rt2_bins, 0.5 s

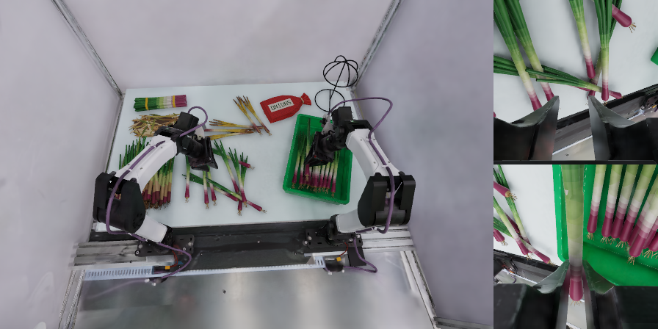R 256 -227 130, 21 42 -88, -20 -87 -46, 13. L 261 134 120, 18 -41 -90, 4 -91 42, 34. Camera -169 13 963, 45 -1 -89, -5 -100 -1

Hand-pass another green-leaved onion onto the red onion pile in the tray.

0 123 89 123 85 137 117 223 115 166 123 169 130 129 156
